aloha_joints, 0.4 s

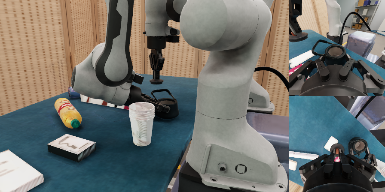R joints 7 -20 28 -163 16 144 113, 300 -63 139, 0 0 -100, -67 74 0, 12. L joints -19 24 10 -146 -57 105 127, 231 43 49, -59 -70 -41, -76 65 0, 73. Camera -56 749 325, 43 -85 -30, -89 -45 -1
[-0.327, 0.411, 0.175, -2.550, -0.994, 1.833, 2.224, 0.86, 0.128, -0.354, 0.485, -2.848, 0.280, 2.509, 1.977, 0.14]

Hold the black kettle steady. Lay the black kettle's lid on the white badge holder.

[-0.323, 0.413, 0.176, -2.548, -0.989, 1.831, 2.224, 1.00, 0.020, -0.142, 0.474, -2.842, 0.153, 2.708, 1.966, 0.01]
